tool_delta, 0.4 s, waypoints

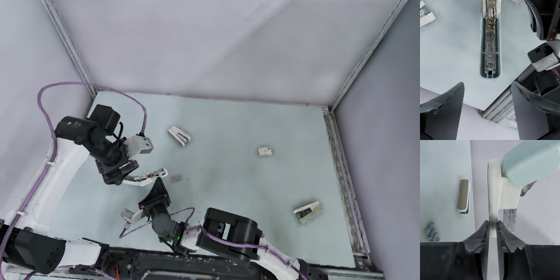R -164 832 361, -45 1 89, 1 -100 1, 9. L -268 715 335, 20 97 12, 48 1 -88, 55. Camera 938, 2 84 54, 100 -2 0

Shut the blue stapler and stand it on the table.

R500500500500500500491 L505499525499503503501
